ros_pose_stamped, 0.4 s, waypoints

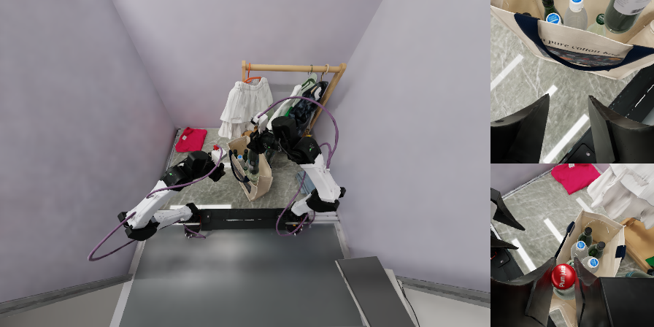R 230 -28 451, 55 73 -41, 80 -60 1, 25. L 179 119 306, 57 -59 -57, -72 -69 0, 50. Camera -171 11 957, 51 -2 -86, -1 -100 2
right_pose: {position: {x: 0.2300, y: -0.0283, z: 0.4510}, orientation: {x: -0.751, y: -0.375, z: -0.488, w: 0.240}}
right_gripper: {position: 0.0250}
left_pose: {position: {x: 0.1788, y: 0.1186, z: 0.3061}, orientation: {x: 0.815, y: -0.350, z: 0.426, w: 0.181}}
left_gripper: {position: 0.0501}

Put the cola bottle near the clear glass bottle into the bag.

right_pose: {position: {x: 0.2171, y: -0.0311, z: 0.3850}, orientation: {x: -0.820, y: -0.403, z: -0.365, w: 0.181}}
right_gripper: {position: 0.0000}
left_gripper: {position: 0.0498}
